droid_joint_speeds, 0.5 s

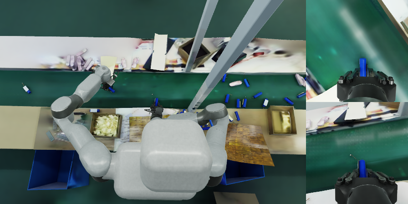R joints -10 67 -80 100 96 27 74, 440 0 -4, 70 3 -71, -8 -99 -11, 22. L joints -6 -46 66 -63 17 -11 61, 536 347 -2, 3 2 -100, -82 57 -1, 22. Camera 16 6 1336, 30 1 -95, 2 -100 -1

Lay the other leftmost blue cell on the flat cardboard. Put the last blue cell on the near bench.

[0.14, -0.06, 0.06, 0.24, 0.05, -0.07, 0.17, 0.91, -0.07, 0.12, -0.15, -0.20, 0.00, 0.03, 0.21, 0.91]
